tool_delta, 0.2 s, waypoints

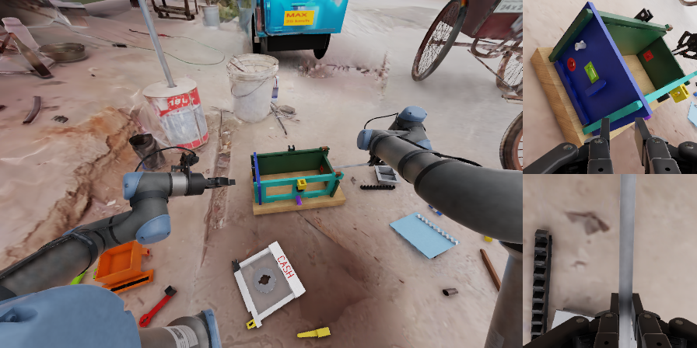R 535 663 647, -2 99 17, -12 -17 98, 12. L -132 534 432, 73 52 44, 67 -64 -37, 24. Camera 750, -2 75 66, 100 3 0

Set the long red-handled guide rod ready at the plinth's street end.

R505501498500500500488 L500500500
